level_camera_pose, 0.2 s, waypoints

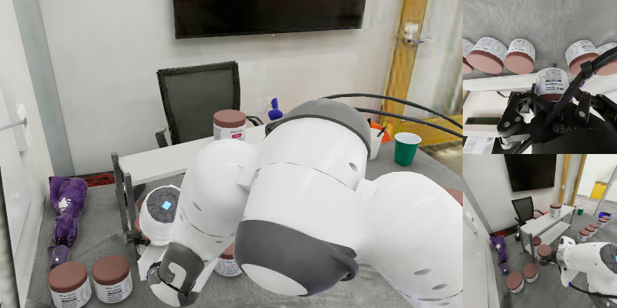R -188 684 805, -21 76 61, -95 -2 -31, 86. Camera 843, 0 48 88, 100 0 0
R453671451479576561405498469086

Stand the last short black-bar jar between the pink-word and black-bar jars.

R451682450482577562404500472046
